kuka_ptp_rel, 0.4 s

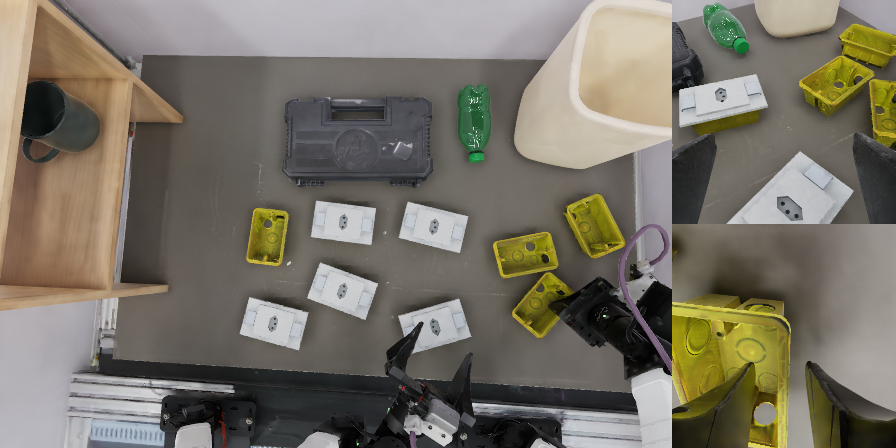R joints -29 85 48 -35 -9 13, 251 -401 40, 32 0 -95, -61 -76 -21, 34. L joints -83 108 53 60 -53 4, 197 -139 183, 87 -49 4, -49 -87 0, 88. Camera 314 -1 861, 11 6 -99, 4 -100 -6

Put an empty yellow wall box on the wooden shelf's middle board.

R: PTP_REL {A1 -0.06, A2 -0.12, A3 -0.04, A4 0.08, A5 -0.19, A6 0.14}
R: GRIP(0.0)
L: PTP_REL {A1 0.00, A2 0.00, A3 0.00, A4 0.00, A5 0.00, A6 -0.06}
